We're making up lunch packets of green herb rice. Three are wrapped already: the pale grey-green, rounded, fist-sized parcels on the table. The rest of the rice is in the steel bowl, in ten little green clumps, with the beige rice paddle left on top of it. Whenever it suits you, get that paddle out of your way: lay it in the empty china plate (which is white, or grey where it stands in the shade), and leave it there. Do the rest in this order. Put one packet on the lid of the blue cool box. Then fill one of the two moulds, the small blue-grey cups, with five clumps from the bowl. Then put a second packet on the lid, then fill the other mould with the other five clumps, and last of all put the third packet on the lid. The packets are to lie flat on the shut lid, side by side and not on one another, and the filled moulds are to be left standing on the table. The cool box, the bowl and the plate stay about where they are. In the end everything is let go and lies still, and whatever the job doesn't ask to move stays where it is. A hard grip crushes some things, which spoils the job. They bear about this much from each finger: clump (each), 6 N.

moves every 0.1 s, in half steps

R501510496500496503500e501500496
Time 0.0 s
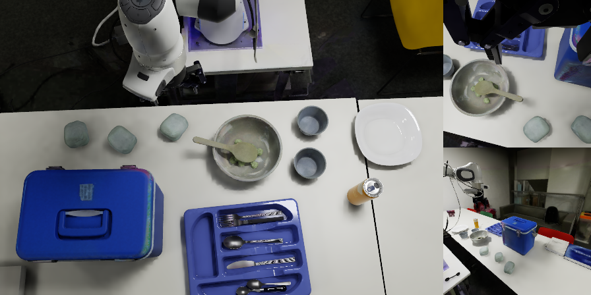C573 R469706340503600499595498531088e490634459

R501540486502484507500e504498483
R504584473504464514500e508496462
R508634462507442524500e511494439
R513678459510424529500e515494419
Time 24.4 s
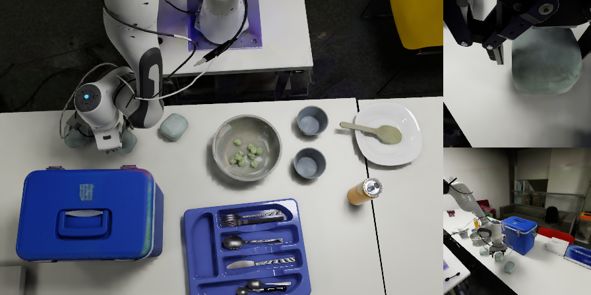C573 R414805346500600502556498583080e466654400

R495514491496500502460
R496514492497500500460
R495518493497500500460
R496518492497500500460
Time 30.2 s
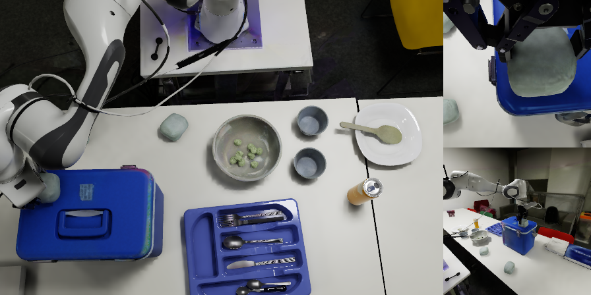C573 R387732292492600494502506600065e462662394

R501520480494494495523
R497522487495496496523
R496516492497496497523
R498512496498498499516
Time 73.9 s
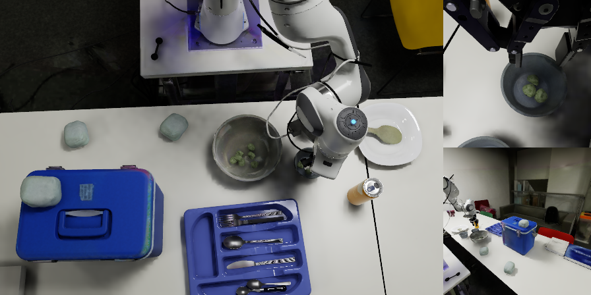C573 R563784322500600501591500541045e514648404

R344498538499550502500e451458550
R278494568499574502500e430438582
R252490599496586502500e421430608
R274486620494584501500e425432619
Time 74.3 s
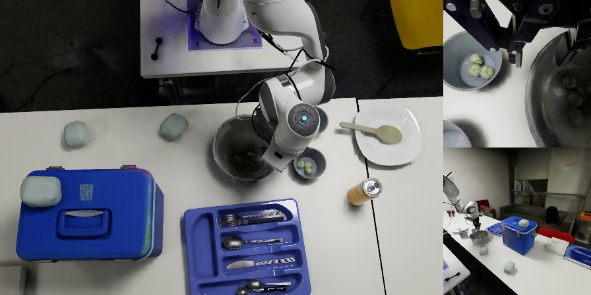C573 R533785329499600503600501510045e506643410

R340484609493568499500e445446608
R416482576491544498500e468464580
R471484541491524498500
R500486516493514499500
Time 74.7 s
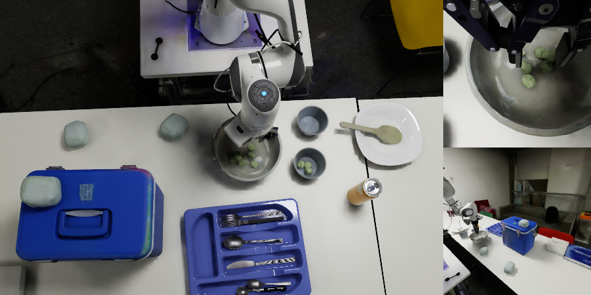C573 R517784341500600503599501489045e500638420

R506490502494508501500
R508494496494506501500
R507494495494506501500
R505496497496504499500
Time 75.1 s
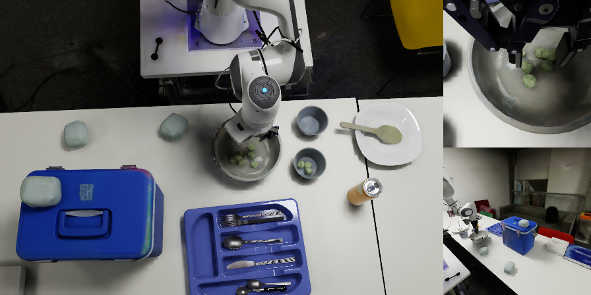C573 R518784341500600501599500487045e500637422

R501496498
R498496499
hold
hold
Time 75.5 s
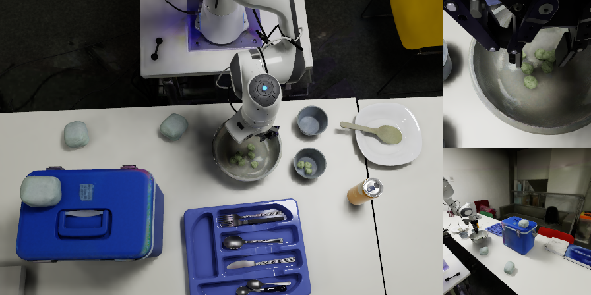C573 R518783341500600500599500486045e500637422

hold
hold
hold
R500526500500498500490
R501548498500494500490
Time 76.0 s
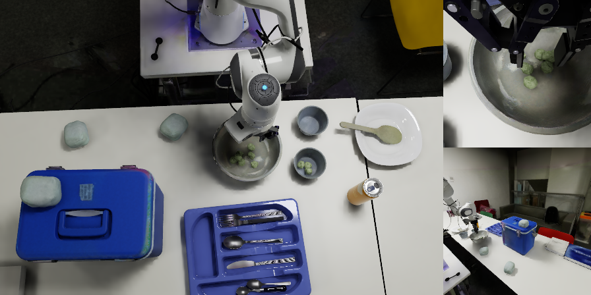C573 R518784341500600500599500486039e500637421

R501578498502492501493
R501600496502490501500
R501604493502488501500
R499604492502490501500
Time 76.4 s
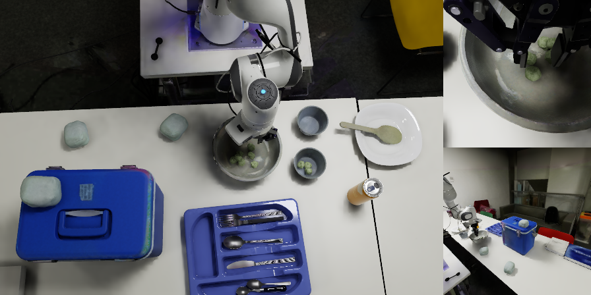C573 R518794342500600499599499487035e502641414

R498600490502490501500
R500572487502492501500
R500548484502492501500
R501528483502492501500
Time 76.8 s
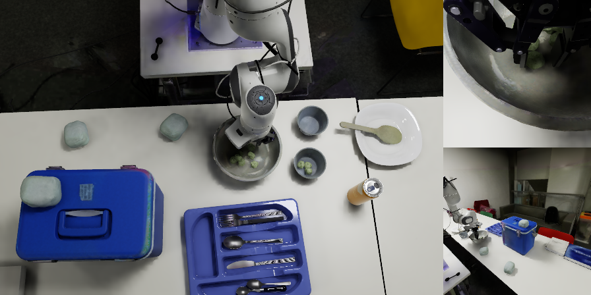C573 R518803343500600499599500488035e504645406

R501516483502492501500
R500512484502492501500
R500512487502492501500
R499524492502494501500
